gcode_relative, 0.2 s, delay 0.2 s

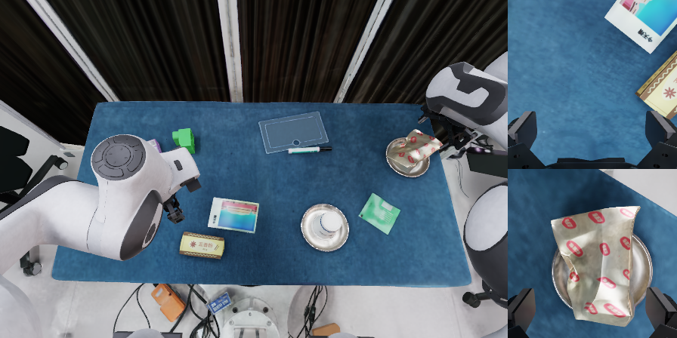R 590 -522 137, 5 2 -100, -85 -53 -5, 85. L 379 187 182, 12 7 -99, -86 -50 -14, 85. Camera 185 -20 861, 37 0 -93, 2 -100 0

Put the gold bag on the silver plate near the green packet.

T1 G91 G1 X0.5 Y0.3 Z-1.2 A-0.3 B-0.2 C0.1 S84.9
